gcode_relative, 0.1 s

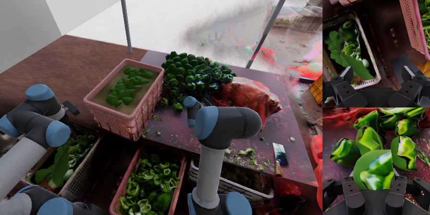R 602 -431 68, 18 -64 -74, -94 -35 7, 55. L 329 396 294, -1 2 -100, -66 -75 -1, 85. Camera -93 -35 984, 65 -4 -76, -4 -100 2

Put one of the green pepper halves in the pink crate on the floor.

T1 G91 G1 X-13.7 Y18.8 Z11.2 A4.3 B1.4 C0.3 S15.4
